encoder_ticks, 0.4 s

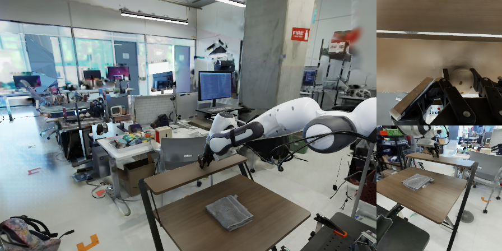R joints 3 71 1 -51 -2 146 1, 883 49 150, 40 2 -92, -6 100 -1, 40. Camera 96 694 676, 79 -54 -28, -56 -83 0
2079,2854,2054,1469,2020,3706,2059,40

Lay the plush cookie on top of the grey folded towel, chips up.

2081,2854,2052,1472,2020,3706,2066,0
